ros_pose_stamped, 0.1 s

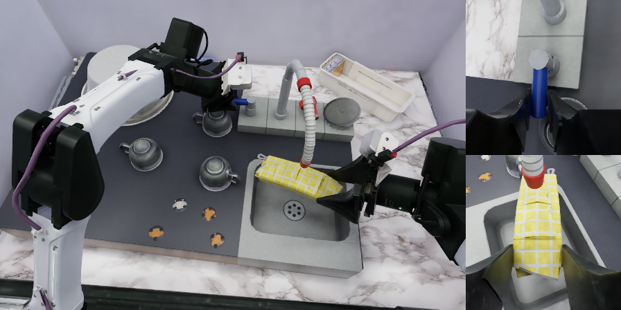R 256 -182 167, 41 85 -32, 90 -44 -1, 57. L 491 7 148, 17 -80 -57, -96 -1 -28, 18. Camera 3 1 695, 52 1 -85, 1 -100 0
right_pose: {position: {x: 0.2557, y: -0.1816, z: 0.1671}, orientation: {x: -0.692, y: -0.425, z: -0.492, w: 0.313}}
right_gripper: {position: 0.0574}
left_pose: {position: {x: 0.4913, y: 0.0071, z: 0.1479}, orientation: {x: 0.585, y: -0.665, z: 0.406, w: 0.226}}
left_gripper: {position: 0.0183}

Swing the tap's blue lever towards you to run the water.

right_pose: {position: {x: 0.2553, y: -0.1820, z: 0.1681}, orientation: {x: -0.692, y: -0.426, z: -0.493, w: 0.310}}
right_gripper: {position: 0.0164}
left_pose: {position: {x: 0.4814, y: 0.0061, z: 0.1500}, orientation: {x: 0.665, y: -0.588, z: 0.414, w: 0.201}}
left_gripper: {position: 0.0000}
